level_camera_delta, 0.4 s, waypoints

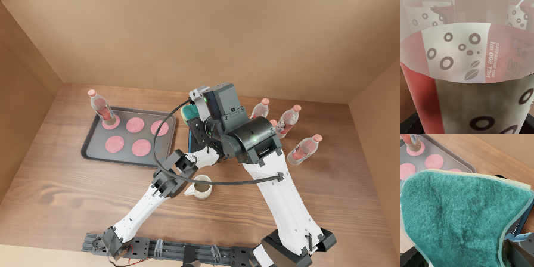R 10 506 314, -36 73 58, 85 1 52, 57. L 290 811 412, 97 15 20, 20 -3 -98, 62. Camera 895, 2 88 48, 100 -2 0

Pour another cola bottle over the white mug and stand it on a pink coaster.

R500500500500500500472 L457438485501492499487
